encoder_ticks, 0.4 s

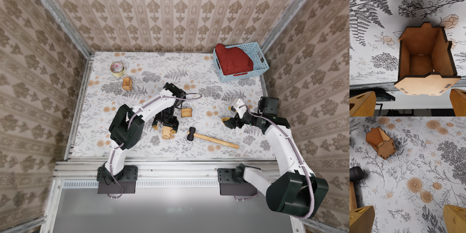R joints -10 73 45 -36 -44 -54, 289 -239 142, 42 62 -66, 82 -58 -2, 65. L joints -42 127 101 -90 11 -27, 219 71 74, -46 14 -88, -22 -98 -4, 73. Camera 23 21 850, 33 0 -94, 2 -100 1
1937,2878,2560,1636,1549,1430,65,1568,3493,3196,1021,2175,1746,73

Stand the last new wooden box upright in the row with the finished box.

1937,2878,2560,1636,1549,1430,65,1559,3481,3153,1104,2167,1761,74
